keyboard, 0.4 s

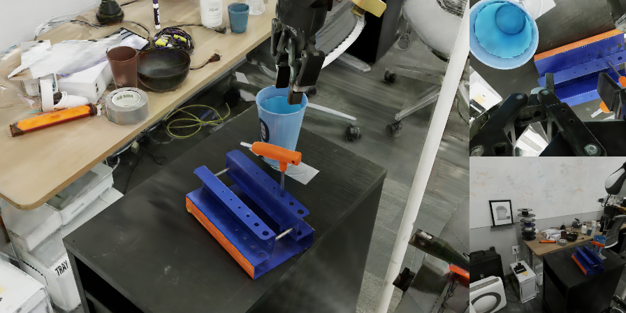R 84 524 765, -10 99 -11, 32 -7 -95, 50. Camera 735, 0 65 76, 100 0 0

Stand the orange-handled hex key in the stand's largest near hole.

> a2 r1 s40 i1 e16 l3
